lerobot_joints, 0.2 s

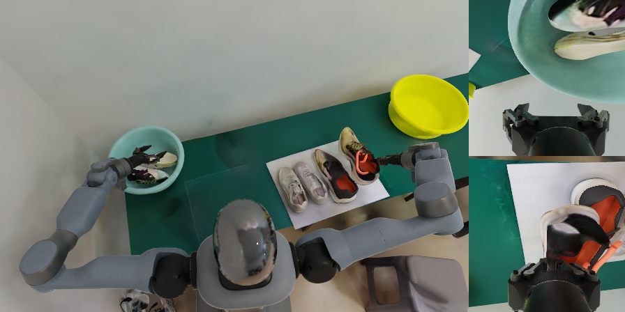R joints -88 -23 8 63 -83 15 51, 435 -665 163, 45 22 -87, -21 97 14, 14. L joints 98 8 -50 -97 86 -13 -26, 556 328 237, 66 -57 -49, 53 81 -23, 93. Camera -89 23 1331, 46 -3 -89, -9 -100 -2
{"right_j1.pos": -87.7, "right_j2.pos": -23.2, "right_j3.pos": 7.8, "right_j4.pos": 62.8, "right_j5.pos": -83.4, "right_j6.pos": 15.2, "right_j7.pos": 51.4, "right_grip.pos": 14, "left_j1.pos": 98.2, "left_j2.pos": 8.4, "left_j3.pos": -49.8, "left_j4.pos": -96.8, "left_j5.pos": 86.1, "left_j6.pos": -13.1, "left_j7.pos": -26.2, "left_grip.pos": 90}

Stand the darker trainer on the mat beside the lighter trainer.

{"right_j1.pos": -86.9, "right_j2.pos": -23.0, "right_j3.pos": 6.4, "right_j4.pos": 62.5, "right_j5.pos": -83.9, "right_j6.pos": 14.2, "right_j7.pos": 51.3, "right_grip.pos": 0, "left_j1.pos": 98.2, "left_j2.pos": 8.4, "left_j3.pos": -49.8, "left_j4.pos": -96.8, "left_j5.pos": 86.1, "left_j6.pos": -13.1, "left_j7.pos": -26.2, "left_grip.pos": 90}
